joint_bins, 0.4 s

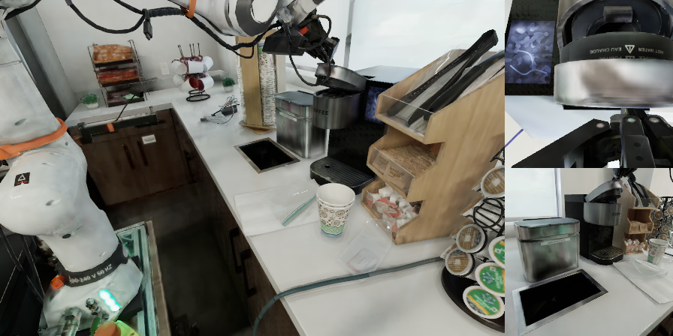R joints 3 -4 2 -117 2 157 -3, 693 66 378, 68 8 -73, -12 99 0, 0. Camera 199 -516 487, 32 80 -50, 91 -41 -9

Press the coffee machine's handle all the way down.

128 127 128 120 129 135 127 0
